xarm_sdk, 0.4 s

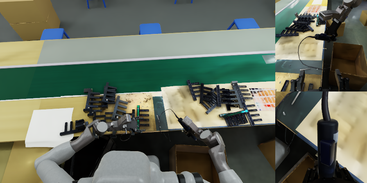R 322 -410 76, 46 15 -88, 59 -79 17, 36. L 333 -82 229, 11 -93 -35, -99 -11 -2, 70. Camera 35 -49 1203, 48 -1 -87, -6 -100 -2
right.set_servo_cartesian([322.3, -410.3, 75.5, 169.0, -26.6, 41.9])
right.set_gripper_position(435)
left.set_servo_cartesian([333.3, -82.3, 228.5, -176.3, -69.3, -87.2])
left.set_gripper_position(842)

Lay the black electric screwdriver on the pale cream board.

right.set_servo_cartesian([369.8, -428.5, 86.9, 170.7, -12.8, 50.1])
right.set_gripper_position(0)
left.set_servo_cartesian([330.4, -81.2, 223.7, -178.5, -69.0, -85.1])
left.set_gripper_position(850)
